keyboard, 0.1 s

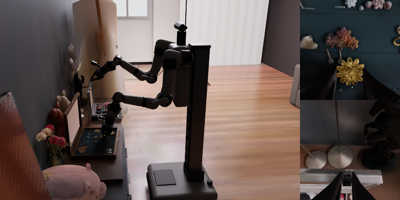R -438 614 2140, -80 59 -9, -12 -1 99, 14. L -281 822 1620, -37 93 -1, -5 -1 100, 37. Base. Camera 853, 0 34 94, 100 0 0

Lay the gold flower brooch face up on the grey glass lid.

R> d7 r1 s1 j1 x8 L> f1 x4 B 0 0 -0.1
